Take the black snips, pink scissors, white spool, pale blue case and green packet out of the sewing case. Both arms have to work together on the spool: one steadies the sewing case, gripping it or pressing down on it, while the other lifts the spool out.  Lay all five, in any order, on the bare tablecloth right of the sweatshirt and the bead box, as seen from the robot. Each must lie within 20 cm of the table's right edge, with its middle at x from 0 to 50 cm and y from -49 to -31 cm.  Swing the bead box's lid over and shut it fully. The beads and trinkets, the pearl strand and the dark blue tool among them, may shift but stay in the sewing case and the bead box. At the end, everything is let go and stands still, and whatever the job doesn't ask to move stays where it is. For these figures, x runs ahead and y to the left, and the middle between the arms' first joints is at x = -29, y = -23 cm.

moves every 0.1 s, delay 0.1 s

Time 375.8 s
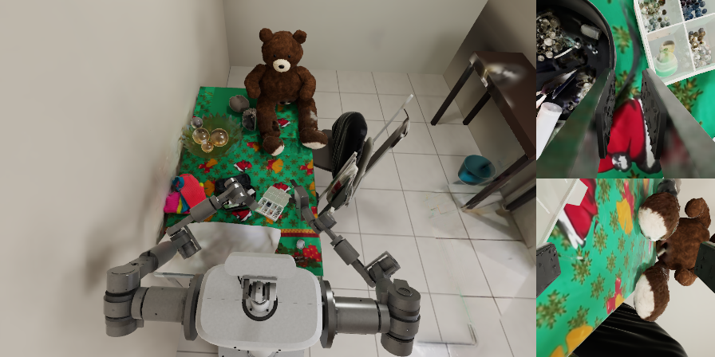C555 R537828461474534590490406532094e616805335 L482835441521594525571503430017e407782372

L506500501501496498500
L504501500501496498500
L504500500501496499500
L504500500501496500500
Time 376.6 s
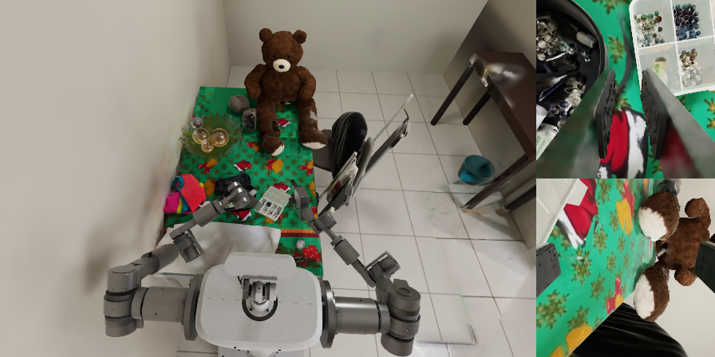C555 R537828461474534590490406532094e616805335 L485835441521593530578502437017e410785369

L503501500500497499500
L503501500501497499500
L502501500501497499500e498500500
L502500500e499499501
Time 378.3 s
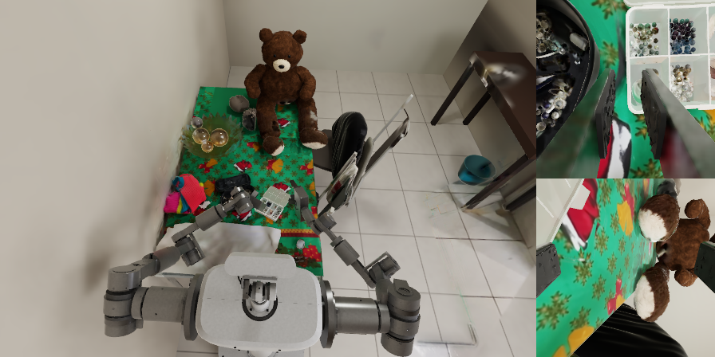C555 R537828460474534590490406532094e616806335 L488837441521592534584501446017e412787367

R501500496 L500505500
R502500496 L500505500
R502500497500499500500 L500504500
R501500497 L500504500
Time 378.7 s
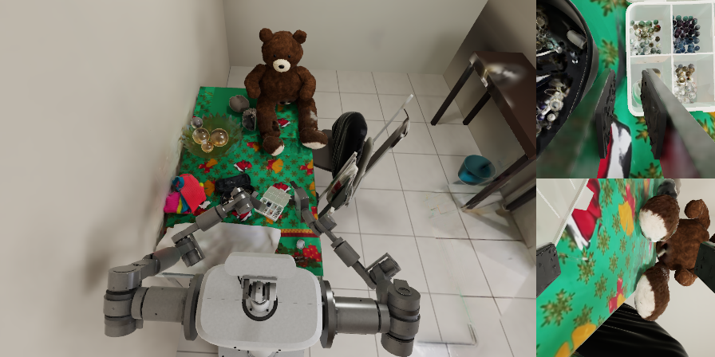C555 R537828459474534590490406532094e616806333 L488838441521591534584501446017e412788366

R501500498 L500503500
L500503500
R501500499 L500503500
R501500498 L500503500
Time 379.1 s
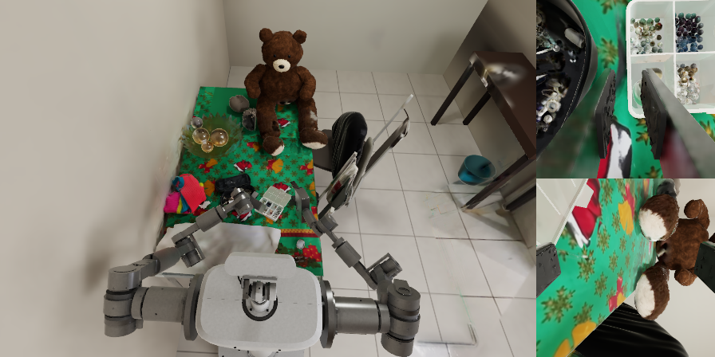C555 R538827458473534590490406532094e618806333 L488840441521591534585501447017e412788366

R501500498 L500503500
R501500498 L500503500
R501500498 L500502500
R501500498 L500502500
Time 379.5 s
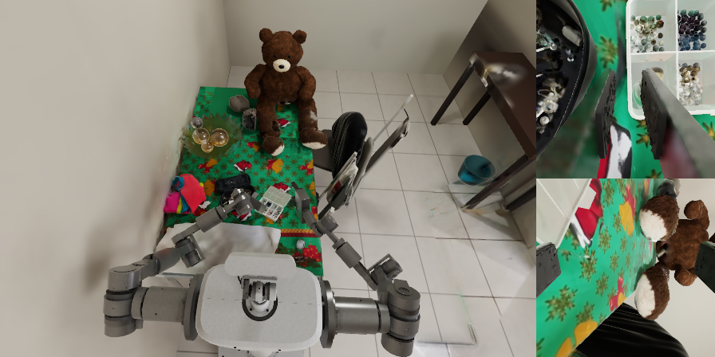C555 R538828457473534590490406532094e618806332 L488841441521591534585501447017e412789366

R500501498 L500503500
hold
R501500499 L500502500
R501500498
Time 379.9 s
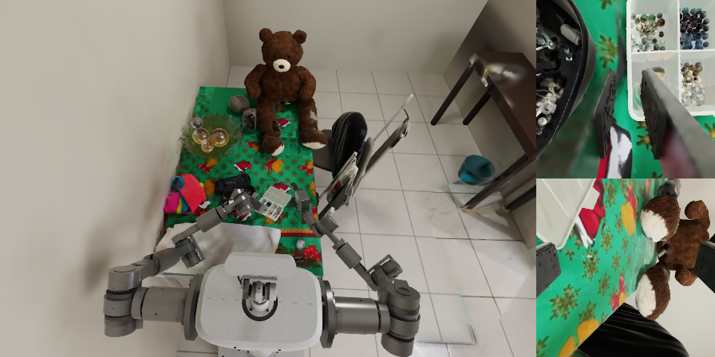C555 R538828456473534590490406532094e618806332 L488842441521591534585501447017e412789366

R501500498 L500502500
L500503500
R501500499 L500502500
L500501500500500500495
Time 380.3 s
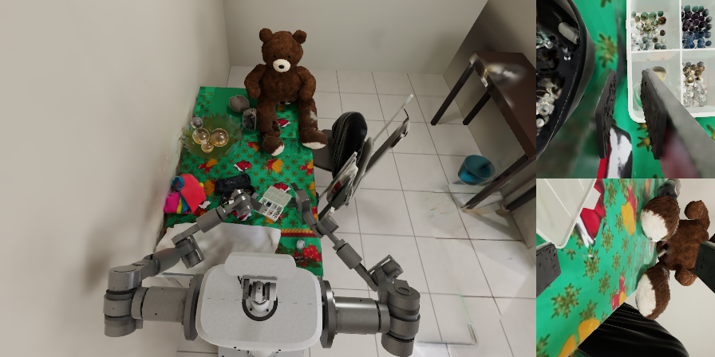C555 R538828456473534590490406532094e619807331 L488842441521591534585501447017e412789365

L500500500500500500495
L500500500500500500495
L500500500500500500495
L500500500500500501495
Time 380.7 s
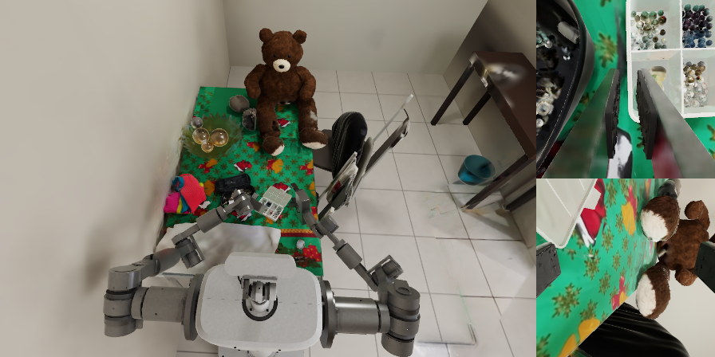C555 R538828456473534590490406532094e619807331 L488842441521591534585501447009e412789365

L499500500500500501495
L500500500500500500495
hold
hold
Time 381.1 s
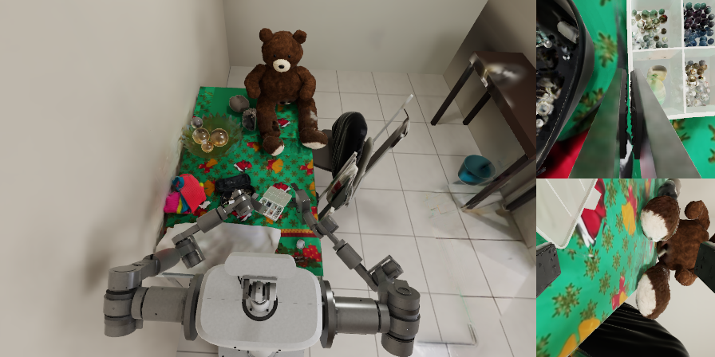C555 R538828456473534590490406532094e619807331 L488843441521592535584501446002e412789365

hold
L500500500500500500507
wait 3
R501504496
R501509492
R501507494
R498506499
R495507502
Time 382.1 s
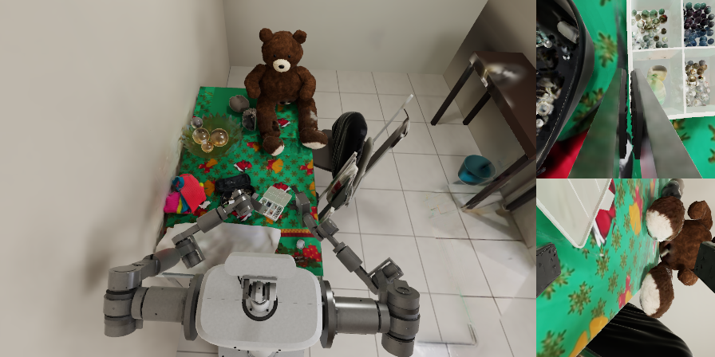C555 R539831454473534590490406532094e618808329 L488843441521592535584501446002e412789365

R493507504
R492504505
R494502507
R495501509
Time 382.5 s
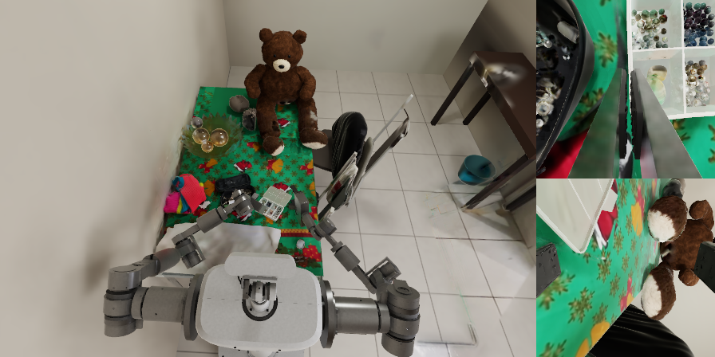C555 R537833456474534590490406532094e616808330 L488843441521592535584501446002e412789365

R496500509
R496499509
R496499509
R496500508
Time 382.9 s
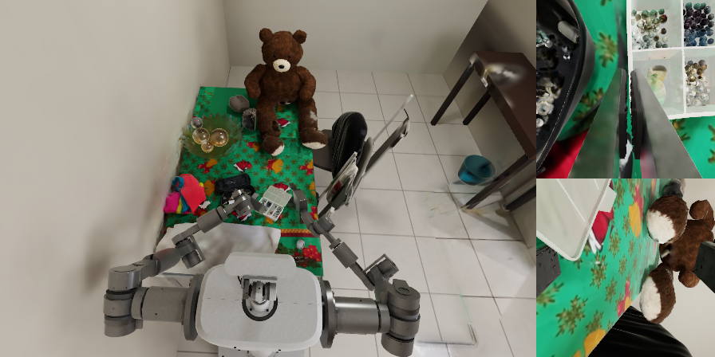C555 R536833460474534590489406532094e614807333 L488843441521592535585501447002e412789365

R497494504500499499500
R498488501499499499500
R499486500
R498487500495500499500
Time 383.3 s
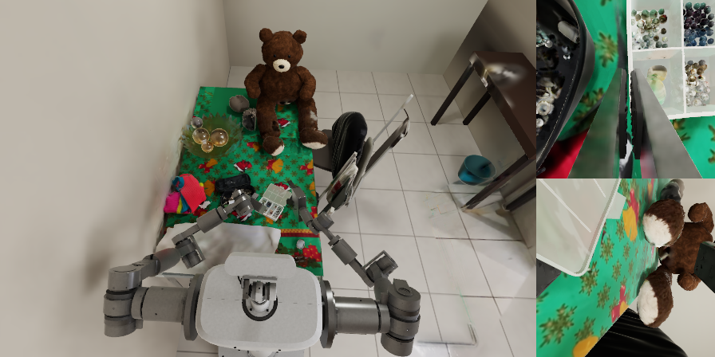C555 R534829461473535590489406533094e614804338 L488843441521592535585501447002e412789365

R497488499491500497500
R496486498490500497500
R495487497491500497500
R494489496491500497500
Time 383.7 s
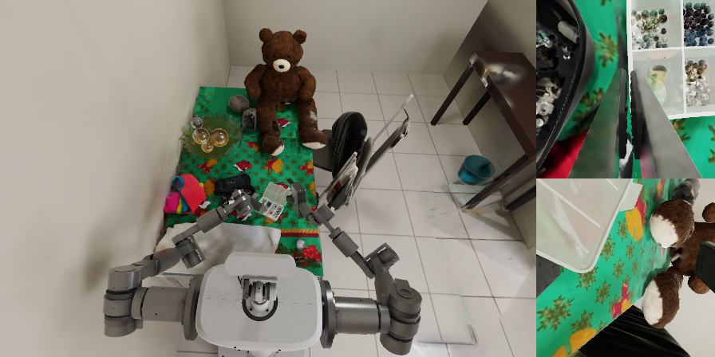C555 R534825460475549584486413546094e614799345 L488843441521592535585501447002e412789365

R493490494490500496500
R490491492491495496500
R488492492492491497500
R493495495494494499500
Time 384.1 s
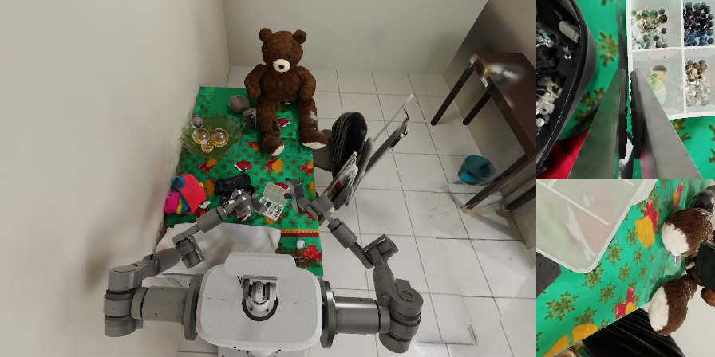C555 R530822458474560576478420555094e612794352 L488843441520592535585501447002e412789365

R493496494495494499500e497497504
R491496491495491498500e495498503
R492498492496493498500
R492498492498493499500
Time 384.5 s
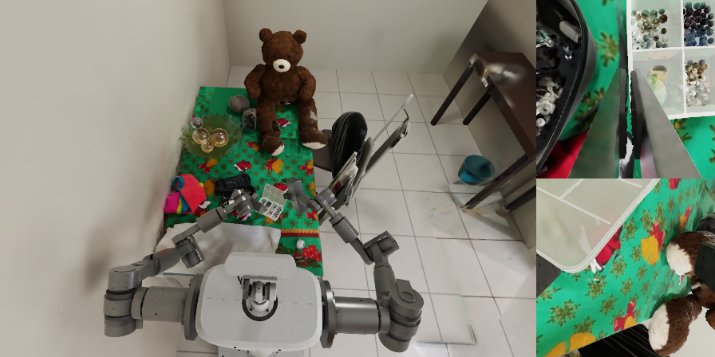C555 R527820455467566567470425559094e613791355 L488843441520592535585501447002e412789365

R490497490500490500500
R493497493500493501500
R496499494500493500500e499505495
R492499492500490500500e499505495
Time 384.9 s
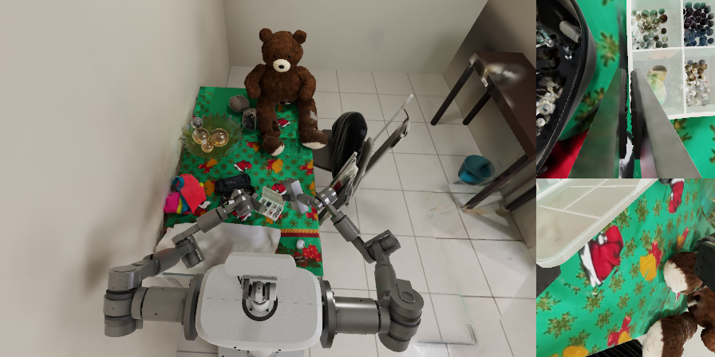C555 R523819452460566563463425555094e614790355 L488843441520592535585501447002e412789365

R491498491499489501500 L500500500500500500516
R492496491499489500500 L500500500500500500516
R494497493500489500500 L500498499500500500506
R494498494500488501500e500501499 L499497499
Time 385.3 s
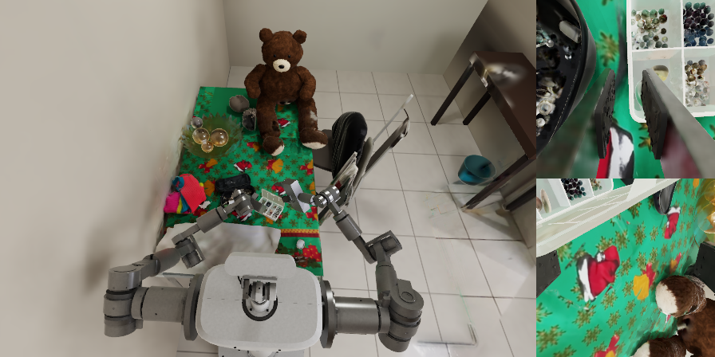C555 R519818448450567556455425549094e615790355 L488843441520592535585501447017e412789365

R497499495500494500500e496505496 L498494498
R497499496 L498491497
R497499496 L496490497
R498500497 L494489498
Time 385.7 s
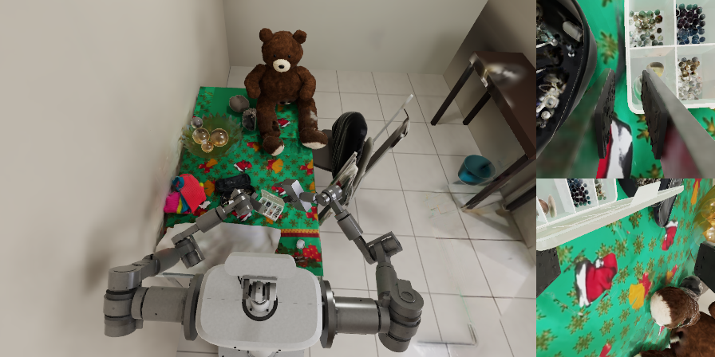C555 R518818447447567552451425545094e615790354 L487840440521592534584501446017e411789366

R498499496 L490491501
R497497494e493507494 L488494504
R497498495e491507494 L491497504
R496500493 L491497504
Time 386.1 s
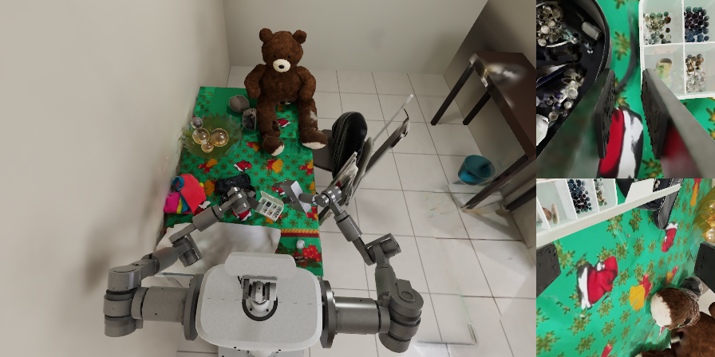C555 R517817445447567552451426545094e613792353 L484837440520592534584501446017e408788367

R495499492 L489496505
R496499493 L491497505
R495502492 L492497505
R494504490 L490496505
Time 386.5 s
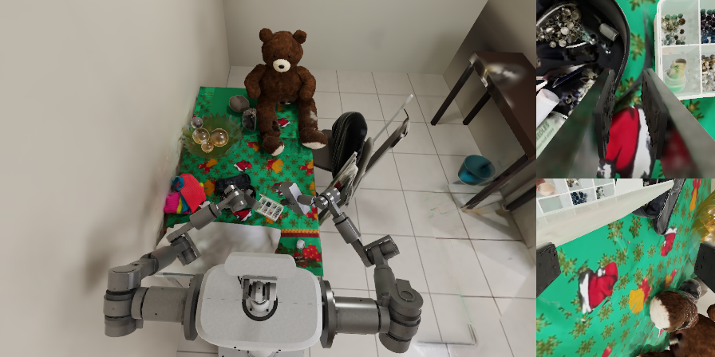C555 R516817442447567552450426545094e612793352 L480836442520592534584501446017e406788367

R495503492e494508492 L492497504
R496505492e494508491 L494497503499493497500
R495507490 L495497502497487495500
R496506493 L497498501498490496500
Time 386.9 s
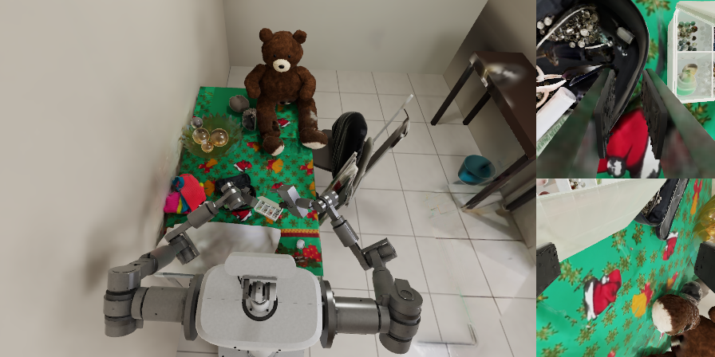C555 R514819439447567552451426545094e610796349 L477834444521592535588498452017e405787368

R496507494 L497497502498489496500
R496510493 L496497502497486495500e501500500
R497509494 L497497501497490496500e498498502
R497509495 L496497502497490496500
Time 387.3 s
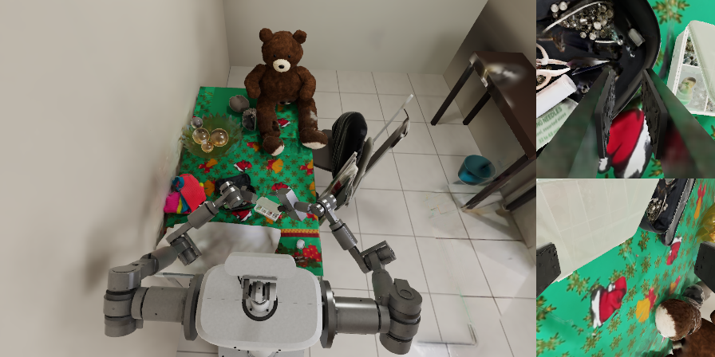C555 R512823436447567552450426545094e610798347 L476833445521592534595490470017e406788367

R497511495 L496496502497486495500
R498509496 L497497502498489496500
R499509497 L497497502498489495540
R498511497 L495496502497484494540
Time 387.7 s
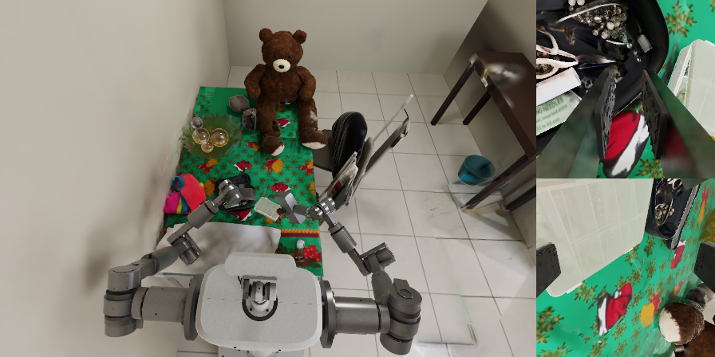C555 R511826434446567552451425545094e609800345 L474831446521592534598483485027e407788366

R499511498 L495496502496482494540e501499501
R499508499 L495496502496483493536e499498502
R500506500 L494495503496483493523
R501505499 L495495503496483493505
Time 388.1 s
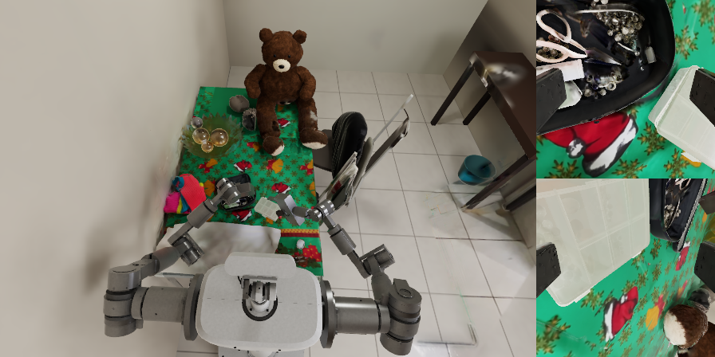C555 R511829434447567552451425545094e609801343 L472829447521592534596474512091e408789366

R501502499 L496495503496483493500
L494496502496482494500
R499496500499500500495 L496496502497486495500e497497503
R498490501499500500495 L498497501498491496500e491496505
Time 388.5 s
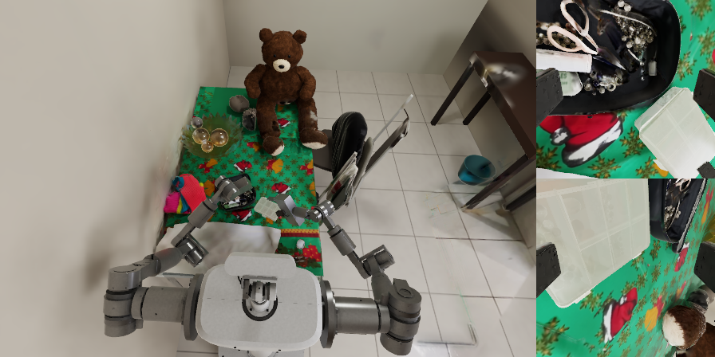C555 R510830434446566552451425544092e609801343 L470828448521592533586467538093e411789364

R498489501500500500494 L496498502498493497500
R499489501500500500494 L497498502498493498500
R499491500500500501494 L498498501499494498500
R498492501500500501494 L499499500499496498500e493498503
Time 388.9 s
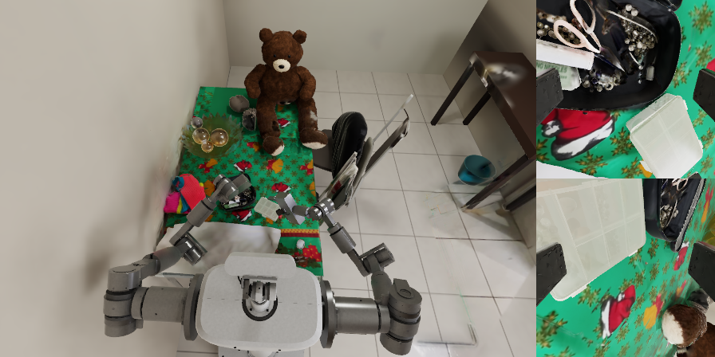C555 R510826434447567552450426545083e609800345 L469826449521592533580464548093e410788366

R498493501500500500494 L499500500499496499500e490496504
R498493501500500500494 L498499501500497499500
R498493501500500500494 L499499501500497499500
R498494501500500500494 L499499501
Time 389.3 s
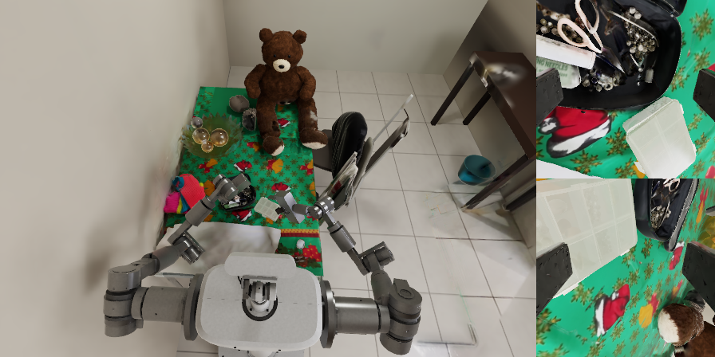C555 R510823434446567551451426545075e608799346 L468826449521592534577463553093e408788367

R498495500500500500494 L499499501499498499500
R498495500500500500494 L499500500499498499500e493496504
R498496501500500500494 L499500500500498499500e491496504
R499496501500500500494 L498499501500498500500
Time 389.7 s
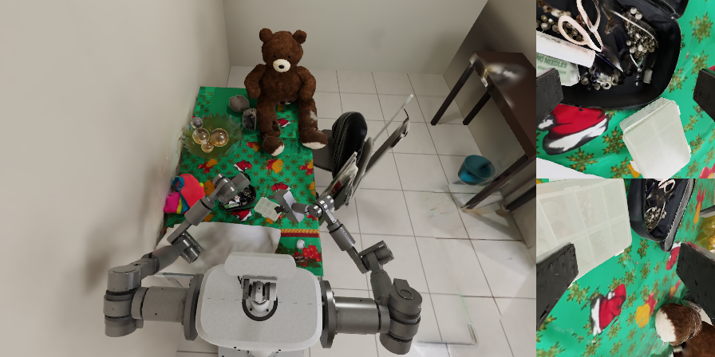C555 R509822434446567551451426545067e608798347 L468826449522592533575463555093e407787367

R499496500500500500494
R499497500500500500494 L500499500499498499500
R499497500500500500494 L499500500
R499497501500500500494 Le493497503
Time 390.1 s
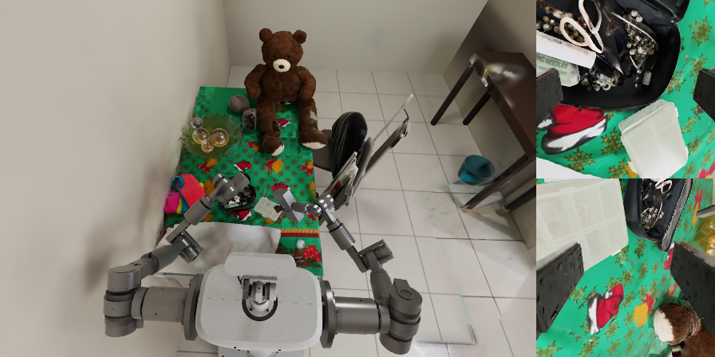C555 R509820435446567551451426545059e607797348 L468826449522592533573462557093e406787368

R499497501500500500494 Le492497503
R499498500500500500494 L499499501500498500500
R499498500500500500494
R499498500500500500494
